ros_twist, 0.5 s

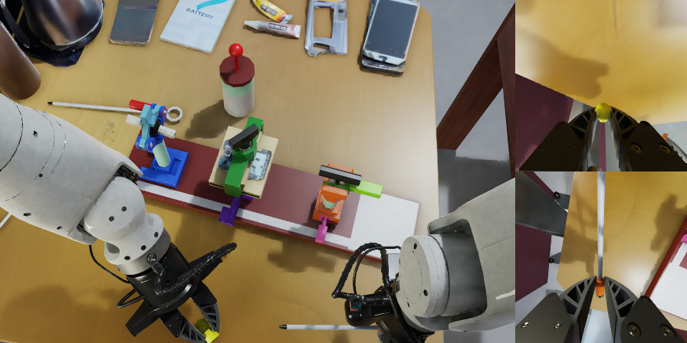R 220 -122 62, -7 9 -99, 98 17 -5, 12. L 190 123 33, -44 -48 -76, 74 -67 -1, 20. Camera 92 42 834, 40 4 -91, 11 -99 0

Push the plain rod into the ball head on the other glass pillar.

right_twist: {linear: {x: 0.031, y: 0.043, z: 0.043}, angular: {x: 0.60, y: 0.23, z: -0.29}}
right_gripper: {position: 0.000}
left_twist: {linear: {x: 0.020, y: -0.020, z: 0.023}, angular: {x: -0.21, y: 0.24, z: 0.26}}
left_gripper: {position: 0.000}
